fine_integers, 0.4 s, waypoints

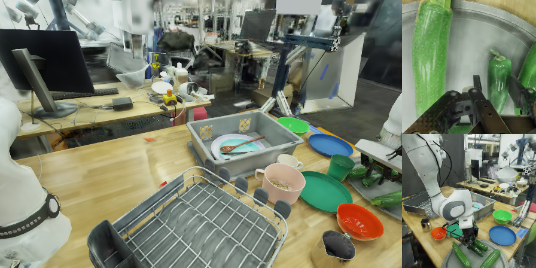R 480 -174 43, 1 -16 -99, 99 16 -2, 39. Camera 161 584 546, 81 -25 -54, -28 -96 2
47969,-17358,4320,19590,23038,-1750,3918

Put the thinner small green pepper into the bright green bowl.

48507,-17462,2074,19408,22921,-1751,3955
